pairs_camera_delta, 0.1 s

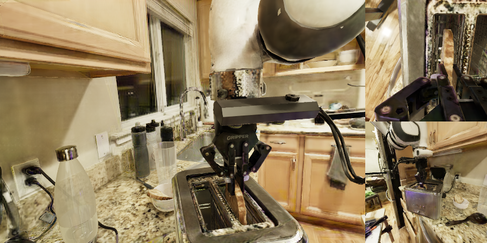R 103 127 351, 6 98 17, -99 8 -11, 13. Camera 402, -6 -98 -18

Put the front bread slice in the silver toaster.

position x=-1 y=+5 z=+1 rotation rx=+0.0 ry=+0.1 rz=+0.0
